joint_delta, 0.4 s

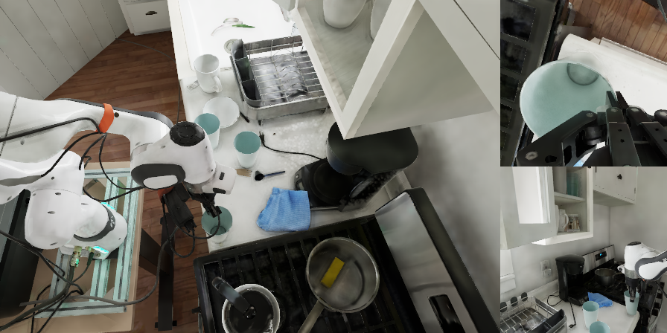R joints 1 -28 1 -157 -11 131 -20, 373 -14 124, 4 -14 -99, -48 86 -14, 3. Camera 457 -324 1017, 4 45 -89, 100 -7 1

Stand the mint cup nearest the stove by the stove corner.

R503496491484502533485497
